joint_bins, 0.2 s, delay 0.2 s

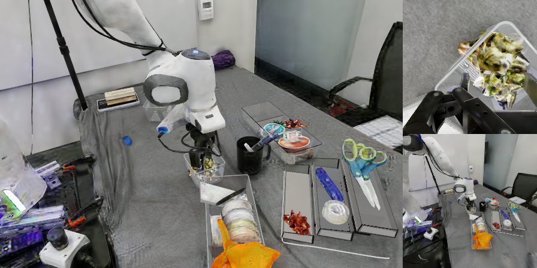R joints 2 27 -16 -130 17 155 20, 515 -140 59, 0 0 -100, 75 67 0, 65. Camera 251 -734 618, 33 75 -57, 90 -44 -7

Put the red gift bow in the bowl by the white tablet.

131 116 122 126 121 118 130 197
